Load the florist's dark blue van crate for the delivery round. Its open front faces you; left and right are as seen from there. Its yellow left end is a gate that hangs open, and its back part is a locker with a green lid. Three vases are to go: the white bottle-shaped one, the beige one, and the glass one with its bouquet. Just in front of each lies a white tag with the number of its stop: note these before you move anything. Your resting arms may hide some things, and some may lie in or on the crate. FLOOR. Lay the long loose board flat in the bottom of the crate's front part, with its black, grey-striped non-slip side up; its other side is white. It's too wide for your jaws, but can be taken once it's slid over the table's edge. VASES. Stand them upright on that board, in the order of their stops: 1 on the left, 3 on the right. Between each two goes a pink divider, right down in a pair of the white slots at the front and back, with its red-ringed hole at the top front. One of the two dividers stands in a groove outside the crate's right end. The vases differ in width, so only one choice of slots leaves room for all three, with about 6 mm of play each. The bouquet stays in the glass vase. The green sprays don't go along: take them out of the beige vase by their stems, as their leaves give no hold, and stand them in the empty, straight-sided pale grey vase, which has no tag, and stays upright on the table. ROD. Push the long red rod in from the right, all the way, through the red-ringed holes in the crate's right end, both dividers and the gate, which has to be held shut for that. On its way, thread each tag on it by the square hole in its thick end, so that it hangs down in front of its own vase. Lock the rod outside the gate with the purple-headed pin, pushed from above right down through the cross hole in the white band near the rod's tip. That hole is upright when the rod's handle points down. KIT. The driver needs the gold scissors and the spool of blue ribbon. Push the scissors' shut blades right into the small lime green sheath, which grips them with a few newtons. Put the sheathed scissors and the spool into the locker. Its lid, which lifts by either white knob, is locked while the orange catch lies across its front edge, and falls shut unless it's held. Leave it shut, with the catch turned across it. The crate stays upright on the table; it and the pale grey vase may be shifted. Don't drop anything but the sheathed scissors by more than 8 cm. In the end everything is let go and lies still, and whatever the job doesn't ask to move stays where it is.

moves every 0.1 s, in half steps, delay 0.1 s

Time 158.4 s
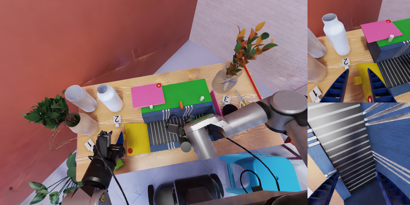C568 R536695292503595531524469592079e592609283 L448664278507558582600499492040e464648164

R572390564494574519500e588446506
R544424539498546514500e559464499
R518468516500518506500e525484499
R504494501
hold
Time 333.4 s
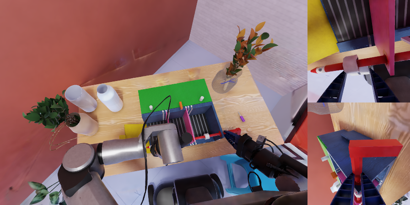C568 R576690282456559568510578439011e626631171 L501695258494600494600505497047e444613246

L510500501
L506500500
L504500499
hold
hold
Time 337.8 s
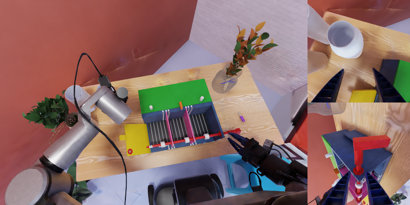C568 R579685277456558569510579440031e630623167 L437667323473584546586500550062e430595234

L457478524511496505500e499496497
L492496506
hold
hold
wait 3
L496508507500500500526
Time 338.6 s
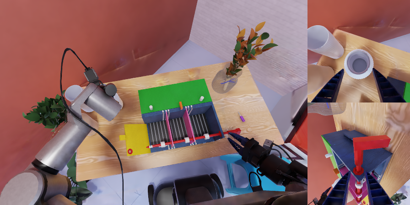C568 R579685277456558569510579440031e630623167 L427662329468579553585499553062e429594232

L492518512500500500526
L493524515498500499514
L495520509
L498518508
L495520509
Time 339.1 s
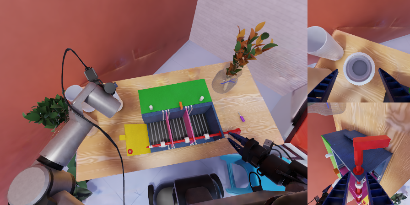C568 R579685277456558569510579440031e630623167 L425665332467579552585499553088e430597235

L495522509
L495518509
L498516508
L499510502500500500460
L501506498500500500460
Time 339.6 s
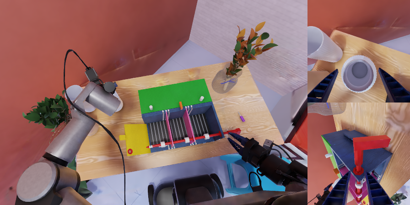C568 R579685277456558569510579440031e630623167 L424669335467579552584499553080e432599236

L503502499500500500460
L503502499500502500460
L503502499500502500460
L503502499500500500460
L503490499
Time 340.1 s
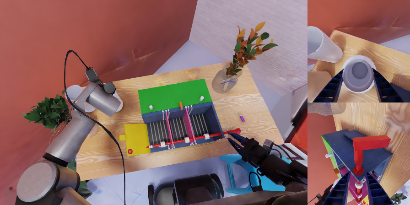C568 R579685277456558569510579440031e630623167 L424669335467578553585499553058e432599236

L503478499
L499474502
L498468506
L501466504
L500468506
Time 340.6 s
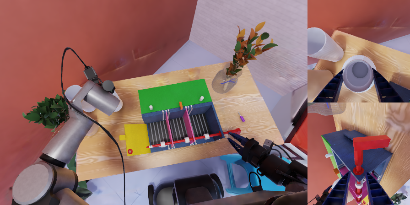C568 R579685277456558569510579440031e630623167 L424665334467579552585500553057e431597236

L500480506
L499490504
L499492502
L499492502
L501494503
